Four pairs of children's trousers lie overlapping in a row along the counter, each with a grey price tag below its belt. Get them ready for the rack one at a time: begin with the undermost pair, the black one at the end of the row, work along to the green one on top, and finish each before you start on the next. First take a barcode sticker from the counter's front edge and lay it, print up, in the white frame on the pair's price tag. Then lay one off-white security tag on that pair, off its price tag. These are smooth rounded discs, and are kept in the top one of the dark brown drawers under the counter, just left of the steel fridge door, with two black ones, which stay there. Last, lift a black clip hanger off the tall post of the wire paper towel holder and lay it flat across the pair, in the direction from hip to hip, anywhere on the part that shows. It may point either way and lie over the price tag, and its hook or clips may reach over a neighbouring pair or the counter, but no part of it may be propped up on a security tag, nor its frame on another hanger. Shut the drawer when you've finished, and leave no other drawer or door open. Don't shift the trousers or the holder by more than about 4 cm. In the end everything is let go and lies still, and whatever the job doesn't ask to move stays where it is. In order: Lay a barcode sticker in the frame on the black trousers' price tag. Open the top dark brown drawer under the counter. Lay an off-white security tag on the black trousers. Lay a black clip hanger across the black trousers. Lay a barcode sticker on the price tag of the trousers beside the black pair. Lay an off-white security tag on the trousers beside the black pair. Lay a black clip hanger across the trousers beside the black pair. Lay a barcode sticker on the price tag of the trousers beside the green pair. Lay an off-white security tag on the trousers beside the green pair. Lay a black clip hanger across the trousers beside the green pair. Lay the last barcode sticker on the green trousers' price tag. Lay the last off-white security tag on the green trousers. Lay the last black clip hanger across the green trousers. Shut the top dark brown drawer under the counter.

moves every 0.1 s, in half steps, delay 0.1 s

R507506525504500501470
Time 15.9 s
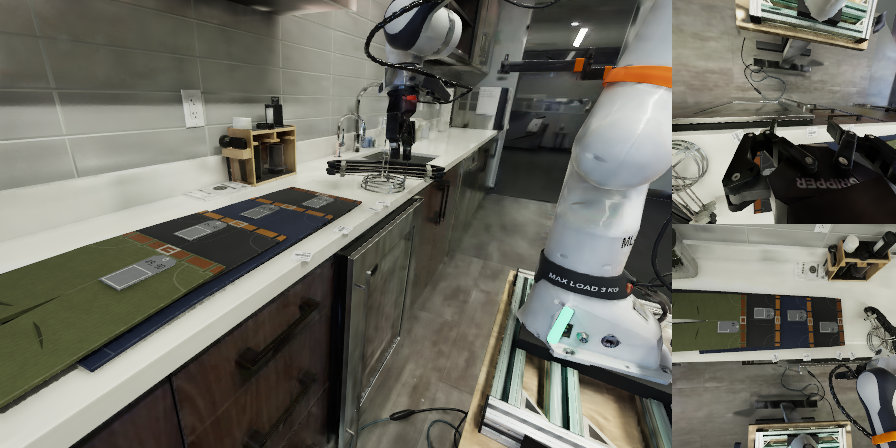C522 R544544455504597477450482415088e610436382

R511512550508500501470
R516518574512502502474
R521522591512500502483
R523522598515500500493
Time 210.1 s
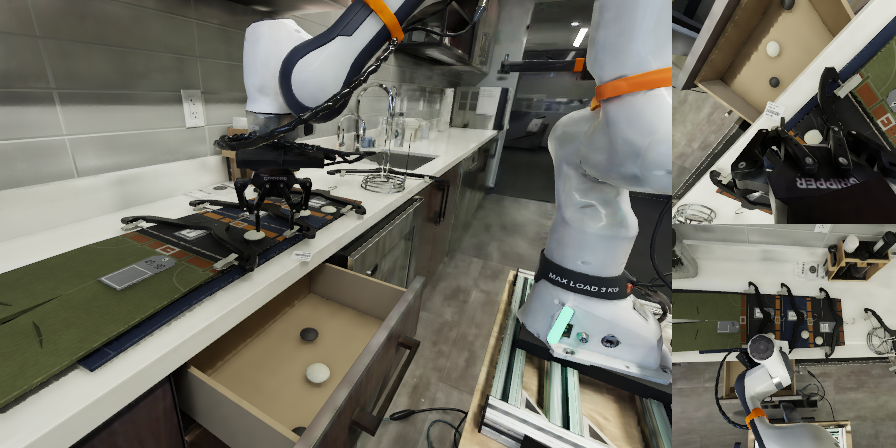C522 R474568401498600506401499483060e576442381

R558502504494542500500
R544500499496530501500
R540498498496526501500
R536498499496524501500
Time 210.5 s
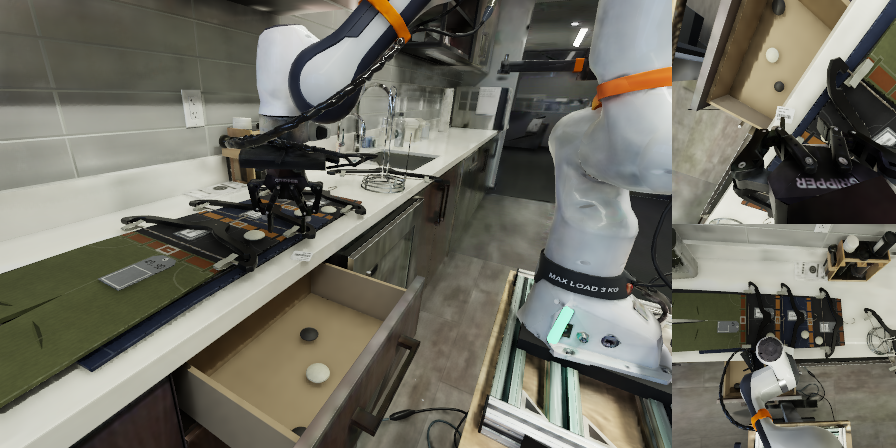C522 R479570402499600503400499501060e579442381

R538500500496526501500
R539500502498526499500
R539500502498526499500
R535498501497520501500
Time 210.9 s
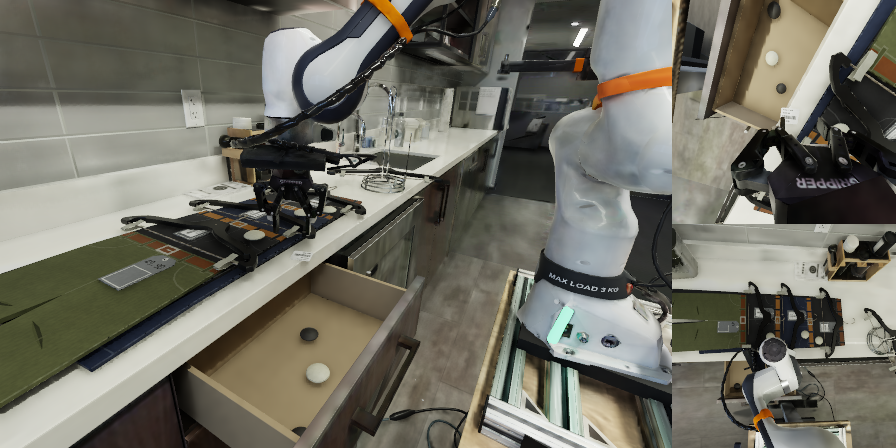C522 R481571403500600501401500510060e580441381

R530496499497514501500
R524494497499510502500
R520494496499508502500
R520494496499508502500
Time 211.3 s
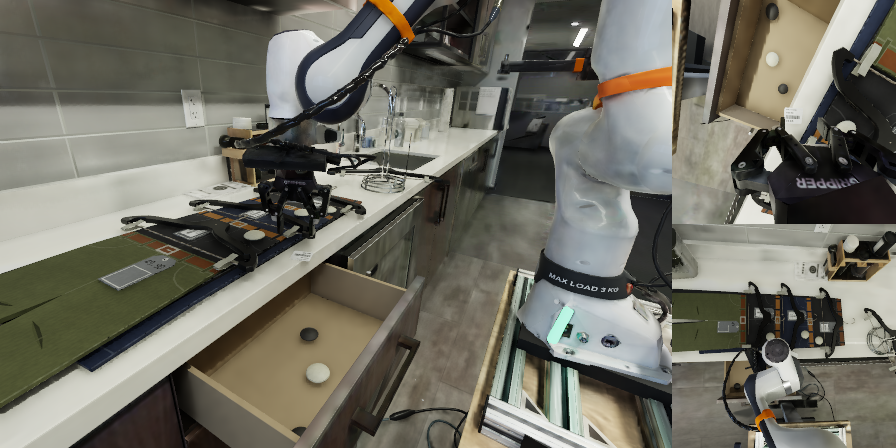C522 R483571403501600500401501515060e580441381

R520494496499508502500
R518494497501506503500
R511494497
R503496497
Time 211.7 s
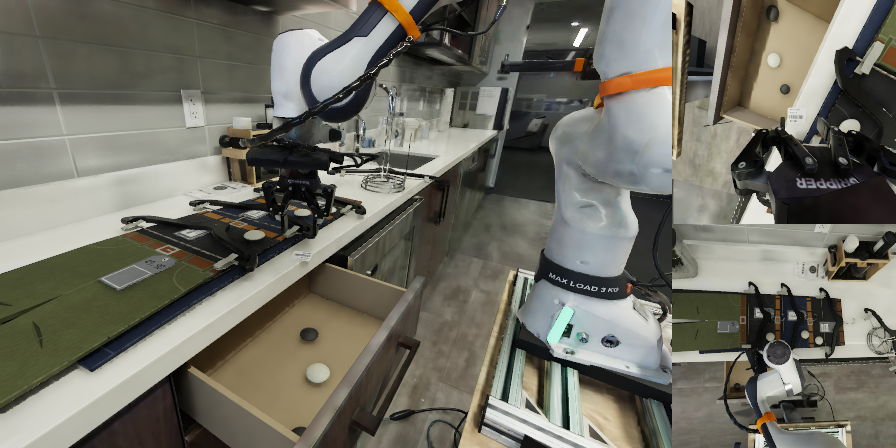C522 R485570403501600499402501518060e582440381

hold
R494502500
R493504502
R494506505
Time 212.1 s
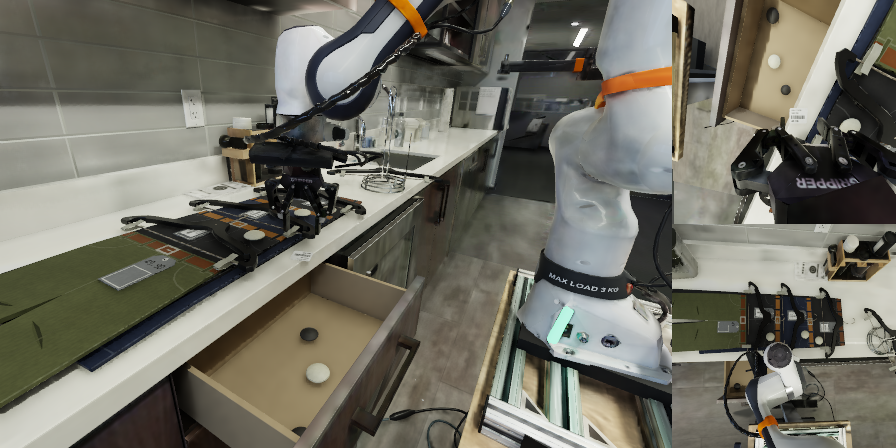C522 R486570402500600499402500519060e584440381

R496504505
R496504505
R497504503
R497504503
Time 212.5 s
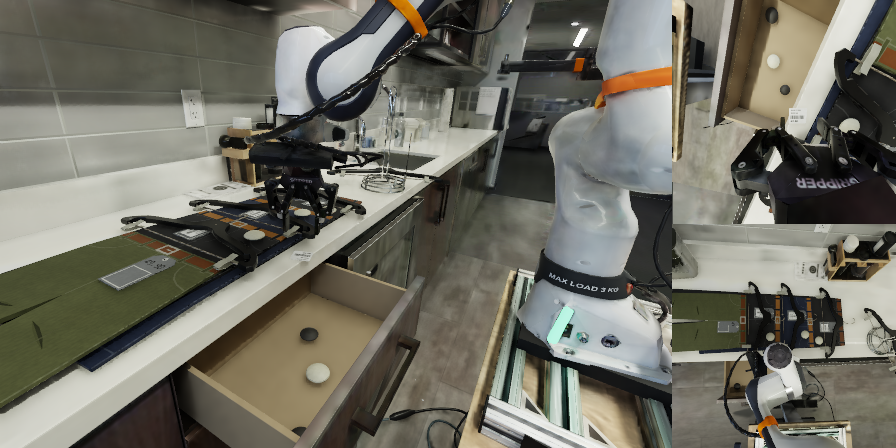C522 R486570402499600500402499519060e584440381

R497504503
R497504503
R497502501
hold
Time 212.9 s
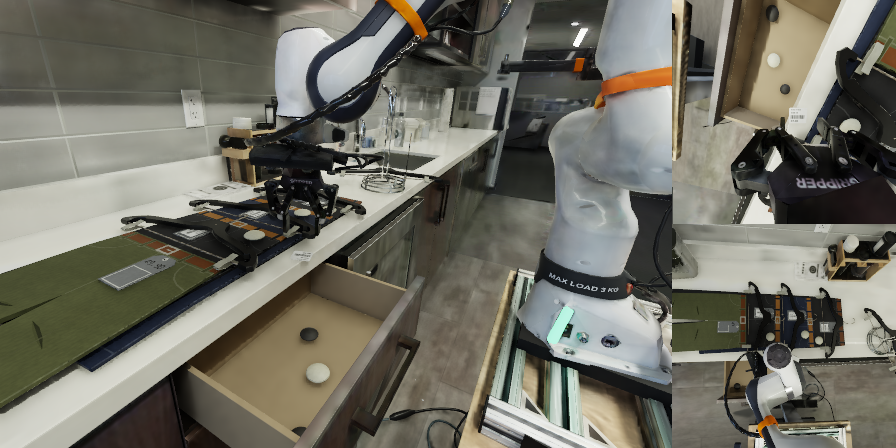C522 R486570402500600500402500518060e584440381

R496498501
R496498501
R496498501
R496518501500500500495
R496540499500500500495
R496556499
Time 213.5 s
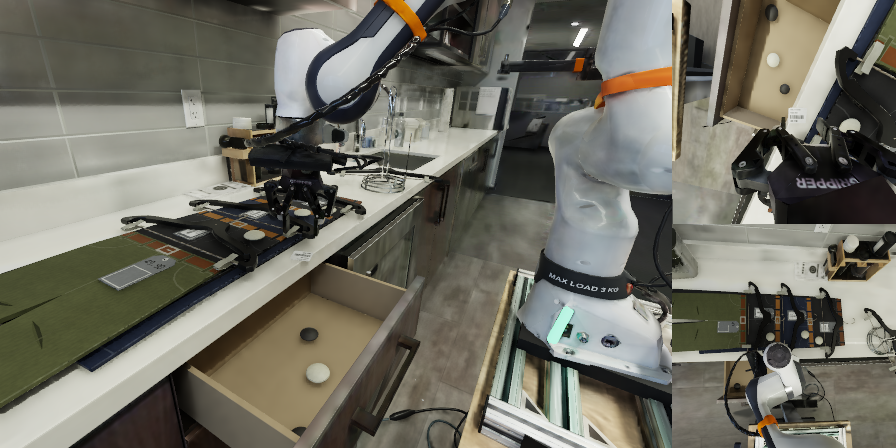C522 R485571403499600500402499518057e583440381

R499562497
R501554496
R502544494
R502534494
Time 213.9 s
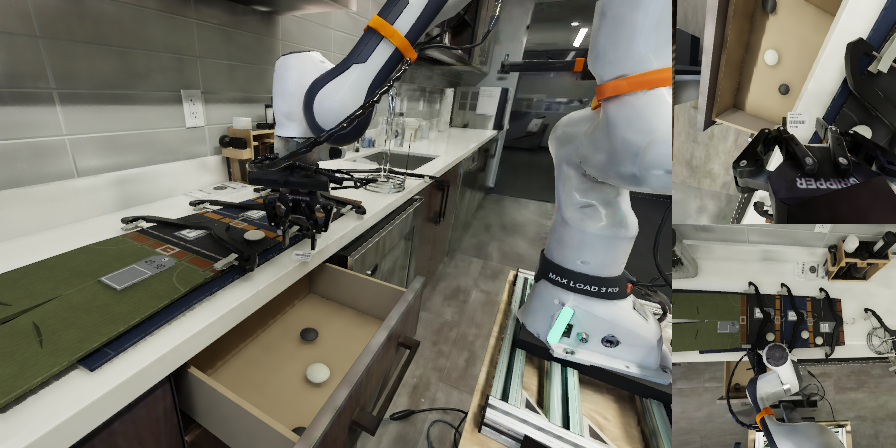C522 R485579403500600501402500518055e577442382

R502526494
R502522494
R504520493
R504516493
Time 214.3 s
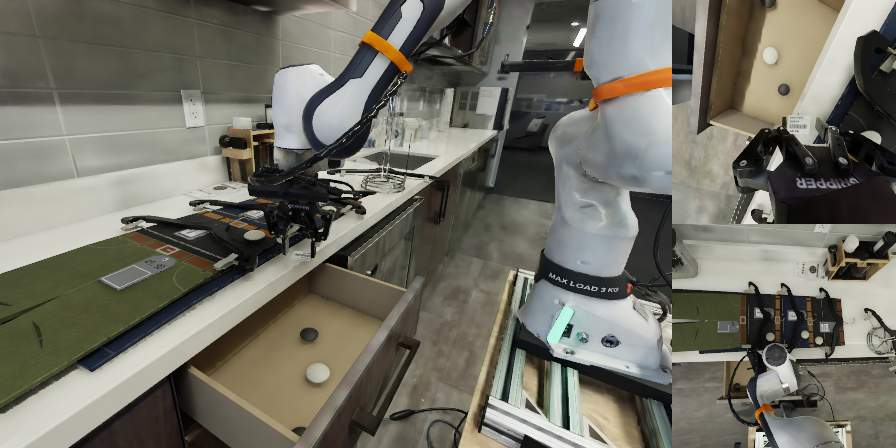C522 R485583403500600502402500518055e574444382

R504514493
R504510493
R504510493
R504510493
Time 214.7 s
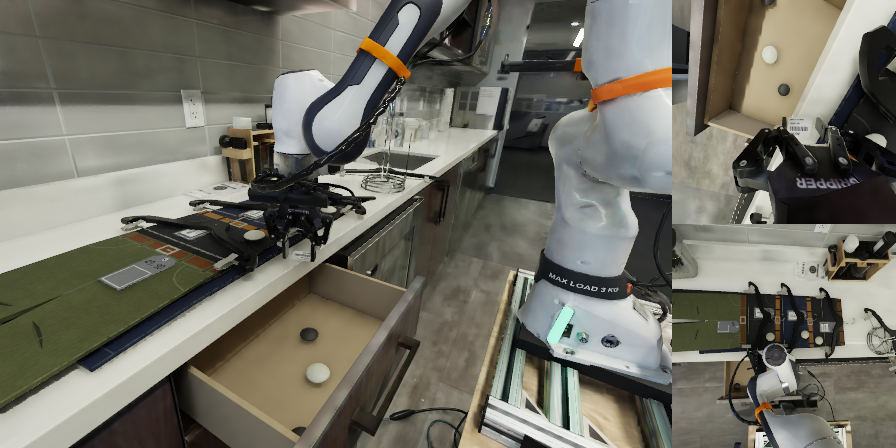C522 R484585403500600502402500518055e573444382

R505510491
R505510491
R505510491
R507510492
R507510492
R507510492
R507510492
R507510492
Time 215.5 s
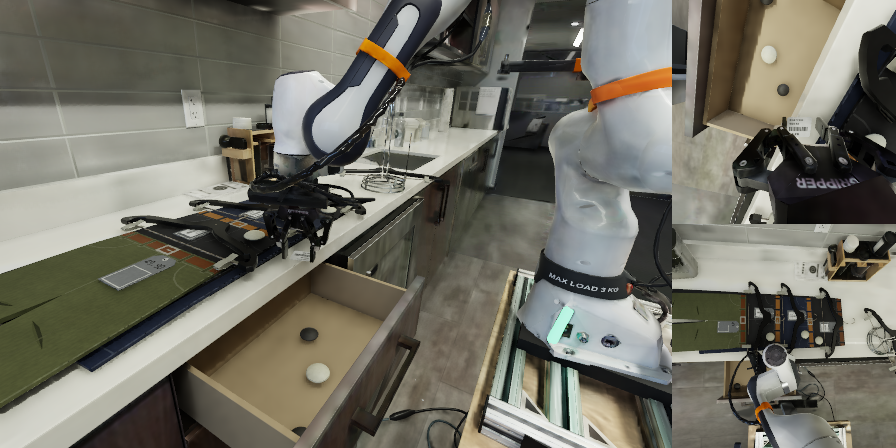C522 R484585403499600502402499518055e572444382

R507508492
R509508492
R509508492
R509508492
R509508492
R509508492
R509504492
R509500492
R509500492496498499477
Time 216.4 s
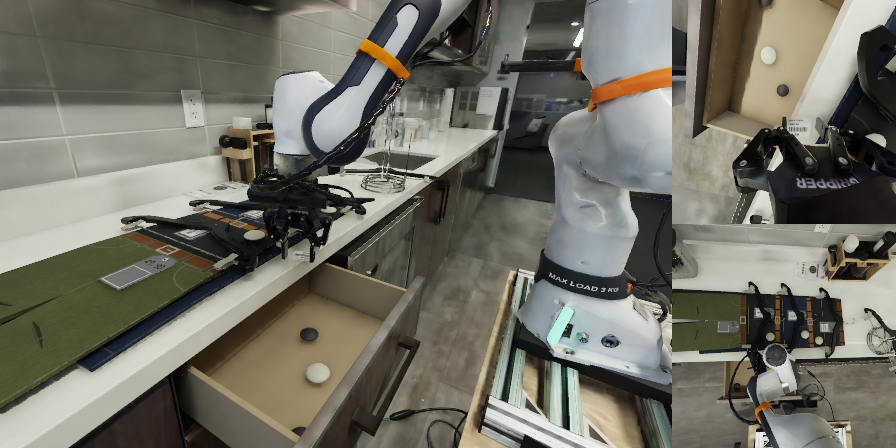C522 R484585403499600501402499519055e572444382

R509500492496498499477
R511502493497498497480
R515504492497498495489
R515504492497496495490
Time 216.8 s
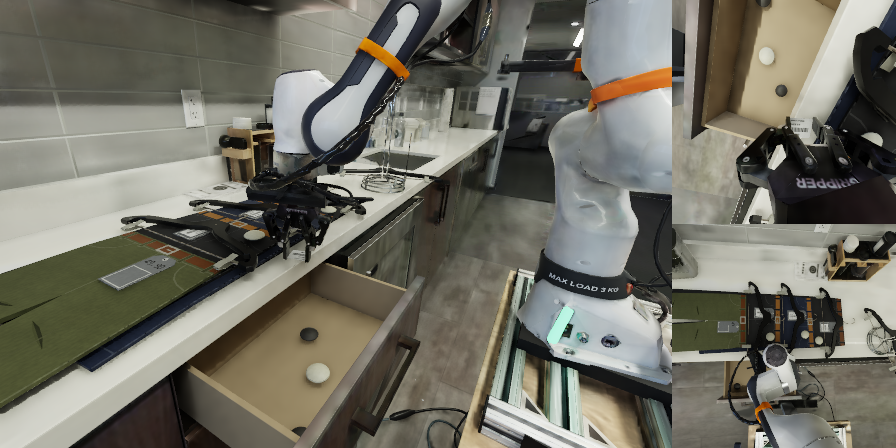C522 R483585403498600501402498519042e573444382

R515504492497496495490
R515504492497496495490
R515504492497496495490
R515504492497496495490
R515504492497496495490
R515474492497496495490
R515444492497496495490
R504402489
R490360486497498497490
R465366478498504499490
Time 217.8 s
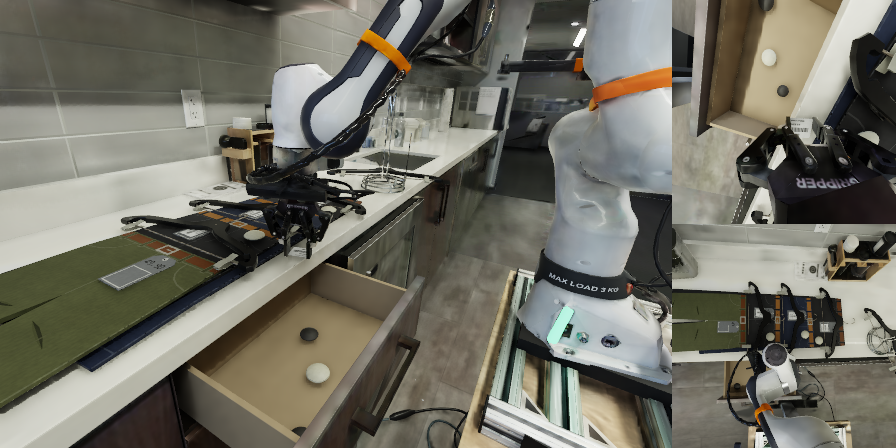C522 R483581402499600501402499519042e575443382

R448390471498508499490
R436428463499512497490
R427456460499514496490
R419472459500514494490
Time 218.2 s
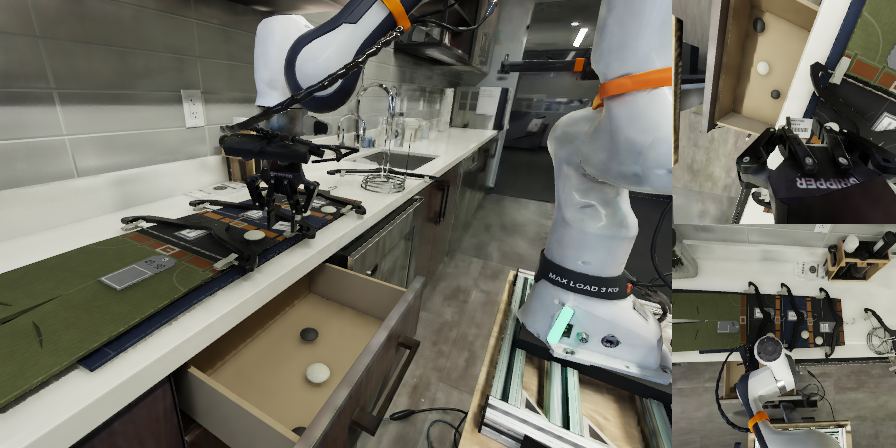C522 R476566398497600500402497522042e579442380

R412478461500516494490
R408480465500516494490
R406478466500516494490
R406476466500516494490
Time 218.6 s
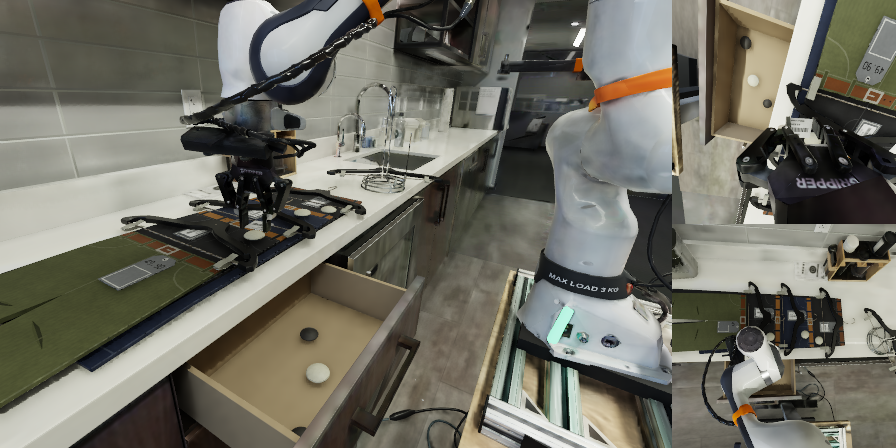C522 R464564392498600500404498529042e571445379

R404474465499516496490
R405474463499516496490
R405474463497516495490
R405472463497516495490
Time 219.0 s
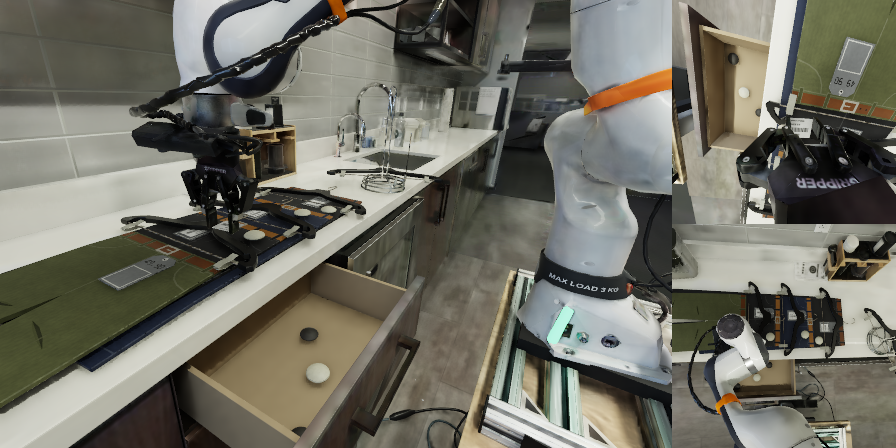C522 R451562386498600501407497536042e562450377

R405472463497516495490
R404472465497516495490
R405472463497516495490
R408474466499514496490
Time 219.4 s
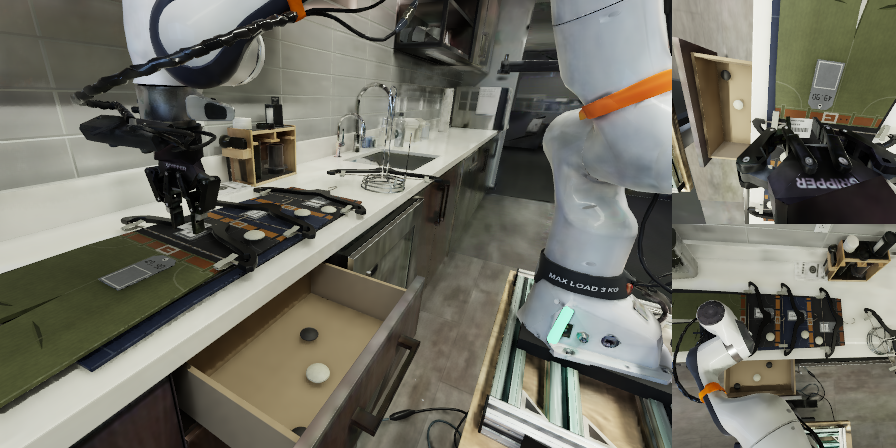C522 R438560380498600501409498542042e553457376

R417474469499512496490
R428476475499512496490
R450478486497508495490
R457478490497508497490
